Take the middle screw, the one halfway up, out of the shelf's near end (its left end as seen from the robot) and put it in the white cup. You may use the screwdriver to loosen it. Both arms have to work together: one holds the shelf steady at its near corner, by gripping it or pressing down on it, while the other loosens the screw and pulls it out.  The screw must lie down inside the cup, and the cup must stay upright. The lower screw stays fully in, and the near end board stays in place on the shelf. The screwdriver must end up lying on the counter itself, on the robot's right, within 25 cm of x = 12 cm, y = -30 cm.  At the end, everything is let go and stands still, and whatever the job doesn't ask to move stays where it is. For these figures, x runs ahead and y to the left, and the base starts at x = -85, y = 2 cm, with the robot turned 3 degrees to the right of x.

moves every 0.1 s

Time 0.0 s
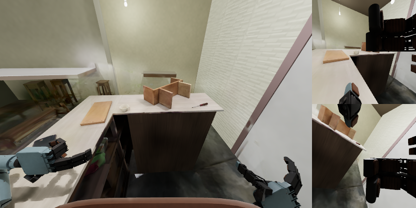C530 R602612308497533594400501496145e598632232 L393612326500534594594467512147e369622264 E500530

R500499500499498499500 L502497500500499502500 B500500503
R501497501499497498500 L503496499500499504500
R502496501499496496500 L506493500501499505500e490499490
R502495501499494495500e506497481 L507491501501498506500e486498487
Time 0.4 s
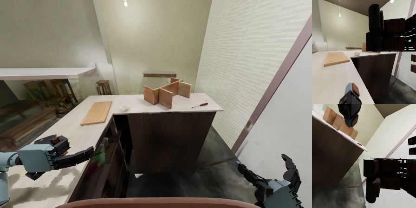C530 R601611309492535593401505490145e601632230 L395608327496533594595471514146e367622263 E500530

R502495502498494495500e506497478 L507493499501498507500
R503498500498498497500 L504496499501498505500
R502496500499496497493 L504495500501498505500
R502495501498494496493 L506492500501498506500e490495497
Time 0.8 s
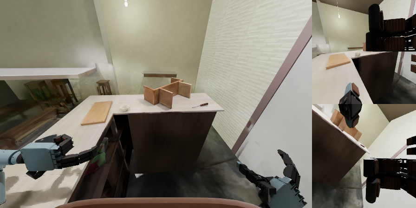C530 R602610309487539591402510482139e605630224 L399605327491531595596478516146e366621262 E500530

R502495501498494495500 L507491501501498507500e489494497
R502495502499494495500 L507492500501498507500
R502496501499496497500 L505494500501499505500
R502495501498496496500 L505494500501498506500
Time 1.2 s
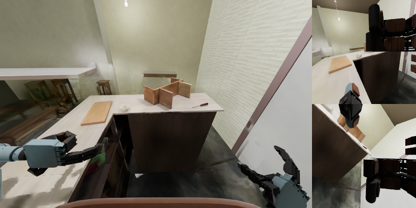C530 R602608310482543589405516473137e612629221 L402602327486529595597486519146e363619263 E500530

R501494502498494495500 L507492501501497507500
R502494502498493495500 L508491501502498508500
R502494501498493495500 L507492500502498508500
R502494501498493494494 L508494500502497508500
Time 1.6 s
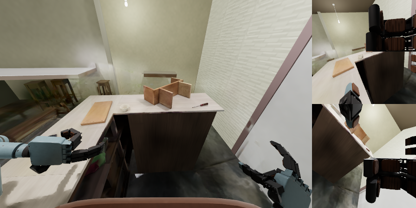C530 R601606310476547585410522462136e620625219 L406598328479524595597496523146e362617266 E500530

R502494502498492493494 L510494500502496509500
R502493503497491493500 L511494500502496509500
R503495502498495496500 L506497500501498506500
R502494501499494496500 L506498500501498507496
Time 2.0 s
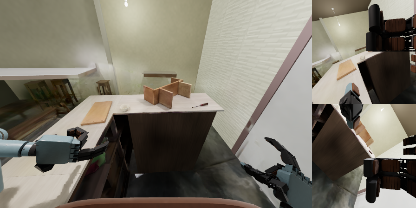C530 R601604311470553580417527451132e630620218 L411595328472520594596506527144e361614270 E500530

R501492502498491493500 L510498499502497510500
R503492502497491492500 L510497500503497510500
R502493503497491493493 L511497500502496510500
R502492503497491493493 L511497499502496510500
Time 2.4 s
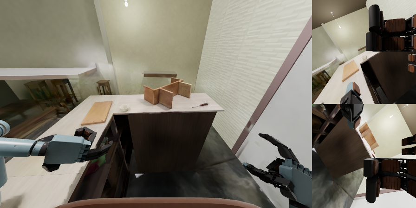C530 R601602312465560572428532439126e641611217 L416594328465513593593519533139e361608277 E500530

R502492503497491493500 L511496500503497510500
R501492503497491493500 L511496500502496510500
R501492503497491492500 L511496500502496510500
R502492502498491493500 L511496501503497509500
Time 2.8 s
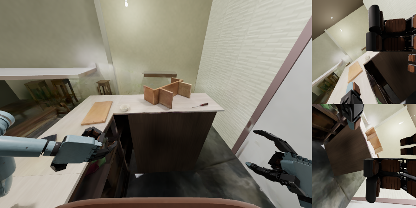C530 R602599313462567564441536428124e652599218 L422592328458504591587530539140e365600286 E500530

R502492502498491493493 L512495500503497510500
R501492503497491492493 L512496500502496510500
R501492503497491492500 L512496500502497509500
R501492503497491493500 L512496500503497509500e522480518
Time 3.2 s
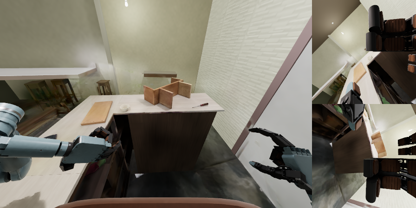C530 R602596314461574555456537418118e661584221 L428591328453495588580541544140e375592296 E500530

R501492503497490492500 L512496500503496510500e525480517
R501492503498490492500 L511495500502496509500
R501490504497489491493 L512496500502497509496
R501489505496488490493 L513496500502497510500
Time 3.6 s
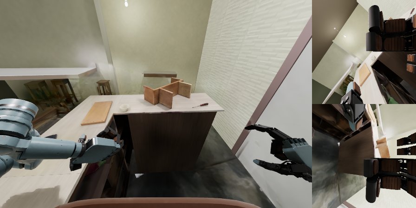C530 R602593316460581544474536410112e666564228 L433589328451485586571550550136e386585302 E500530

R500493503498492493500 L508498499501498506500
R500493503498491492500 L504499500500498503500
R500490504496487490500 L502500500500497504500e505491503
R500489505496486488493 Le500492502
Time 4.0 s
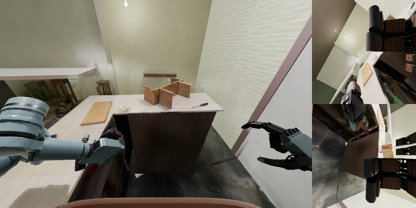C530 R602590317464587533494533406109e663542239 L436589328450481584566554552135e392581304 E500530

R499490505496486488493 L498500501
R499490505496485488500 L497501501
R500489505496485488500 L497501500
R500488505497486488494e472463517 L497501500
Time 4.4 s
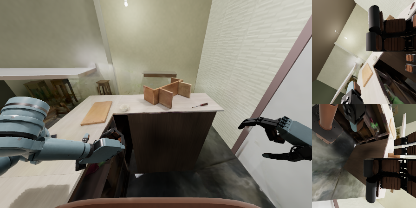C530 R602586319473594519519525405102e653521249 L436588328450480584566554552135e392581304 E500530

R500489505497486488494 L498500501
R499490505496485488500
R500489505496485489500
R500489505496486489493
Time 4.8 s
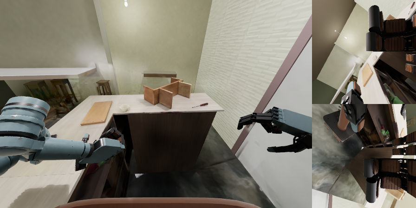C530 R603581321485599507543513411096e642511256 L436589328450481584566554552135e392581304 E500530

R499490506496486489493
R494492507498488491495
R489494507498491493500
R490495505498493495500
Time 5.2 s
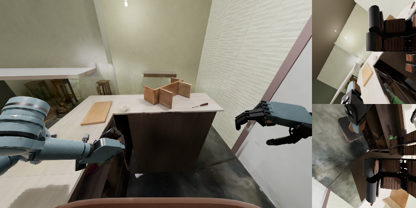C530 R600578323496600501558503418087e634507262 L436589328449481584566554552135e392581304 E500530

R490497504500496497494
R487498505500498498493
R485498505
R486498505500498499500
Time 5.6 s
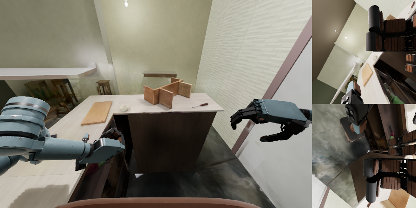C530 R595578325499600500560501420080e631505265 L436589328449481584566554552135e392581304 E500530

R486498504
R486498504500498499500
R486499504500498500492
R486499504500499500492
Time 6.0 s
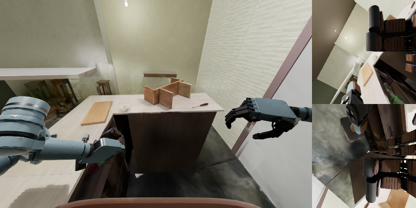C530 R590578328500600500561500421072e627504267 L436589328449481584566554552135e392581304 E500530

R486499504
R485499504
R485499504
R486499504
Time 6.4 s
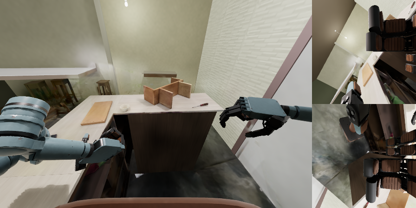C530 R585578330500600500561500421071e624504269 L436589328449481584566554552135e392581304 E500530

R486499504
R486499503
R486499503500500500492
R486499504500500500492
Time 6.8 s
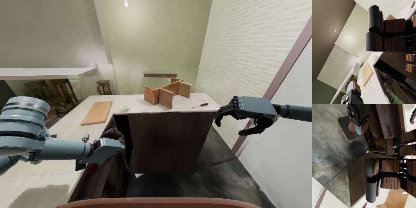C530 R579578332500600500561499421065e621503270 L436589328449481584566554552135e392581304 E500530

R485499504
R485500504
R486500504
R486499504
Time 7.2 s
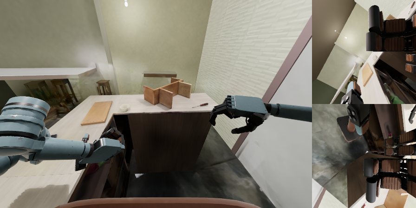C530 R574578334500600500561499421063e618502272 L436589328449481584566554552135e392581304 E500530

R485499504
R486499503
R487499503501499500492
R486500503501499500492
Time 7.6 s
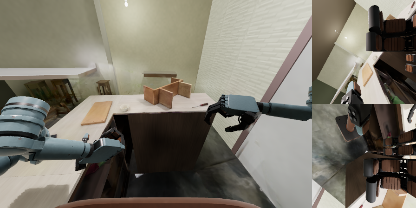C530 R568578336501600500561500421057e615502273 L436589328449481584566554552135e392581304 E500530

R485500504
R485499504
R485499503
R485499503
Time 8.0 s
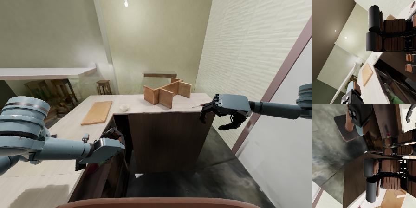C530 R562578338501600500561500421055e612502275 L436589328449481584566554552135e392581304 E500530

R486500504
R487500503
R486499503500499500492
R485499504500499501492
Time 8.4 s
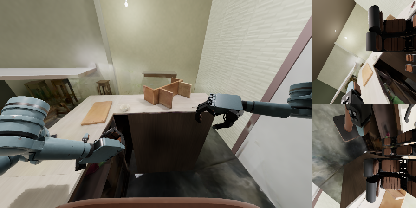C530 R557578339500600500562500421049e609502276 L436589328449481584566554552135e392581304 E500530

R486500504e497501503
R486500503
R485499503
R485499504
